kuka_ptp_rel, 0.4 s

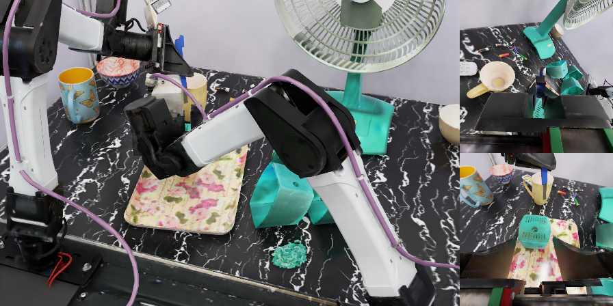R joints 71 127 84 19 50 18, 302 184 103, 92 30 -26, 31 -95 1, 86. L joints 5 104 69 4 57 -6, 452 202 177, 53 -80 -27, -62 -59 51, 11. Camera -475 -183 714, 76 23 -61, 30 -95 0

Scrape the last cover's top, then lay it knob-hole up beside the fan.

R: PTP_REL {A1 0.08, A2 0.18, A3 -0.15, A4 1.19, A5 -0.80, A6 -1.06}
R: GRIP(86.2)
L: PTP_REL {A1 2.57, A2 -4.34, A3 -6.60, A4 6.55, A5 2.32, A6 -4.79}
L: GRIP(0.0)
